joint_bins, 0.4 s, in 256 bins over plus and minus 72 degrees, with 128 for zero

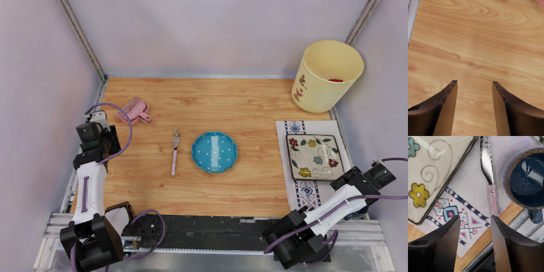R joints -58 46 36 -48 -9 1, 120 -448 113, 41 -35 -84, -80 -58 -14, 39. L joints 20 56 39 -24 4 3, 271 389 146, 73 19 -66, 25 -97 0, 42. Camera -166 12 966, 51 3 -86, 2 -100 -2

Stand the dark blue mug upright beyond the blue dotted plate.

112 136 130 133 126 130 113 128 128 128 128 128 128 120
